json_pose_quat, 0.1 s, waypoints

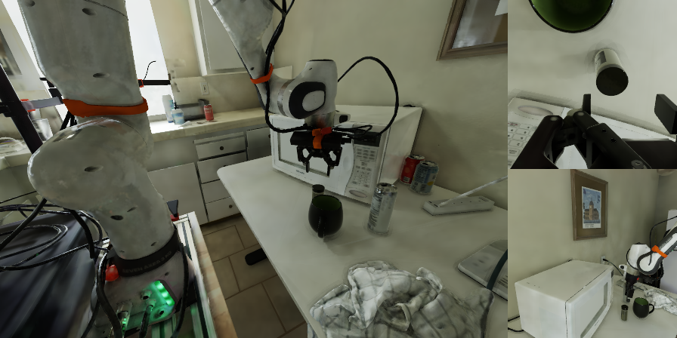R 535 79 162, 11 8 -99, -57 82 0, 68. Camera 96 -384 469, 35 84 -42, 90 -42 -9
{"arm": {"position": [0.535, 0.079, 0.162], "rotation": [0.065, -0.295, 0.953, 0.021], "gripper": 0.068}}

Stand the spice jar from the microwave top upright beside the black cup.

{"done": true}
